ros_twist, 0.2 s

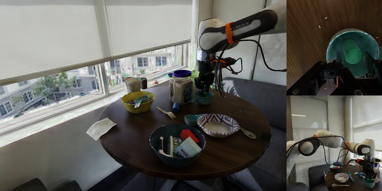R 689 -156 64, 1 0 -100, 14 99 1, 42. Camera 298 622 412, 69 -62 -38, -69 -72 -8

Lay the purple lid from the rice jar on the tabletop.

twist: {linear: {x: -0.001, y: 0.004, z: 0.251}, angular: {x: 0.00, y: 0.00, z: 0.01}}
gripper: {position: 0.042}
